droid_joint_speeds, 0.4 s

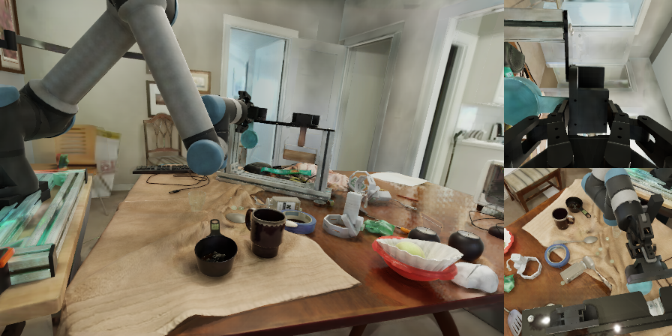R joints -190 -46 110 -244 -23 -89, 615 263 297, 54 84 0, 0 0 100, 43. Camera 441 -631 302, 21 95 -22, 98 -20 9

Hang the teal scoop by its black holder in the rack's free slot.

[0.26, 0.14, -0.29, 0.17, -0.26, -0.02, 0.96]
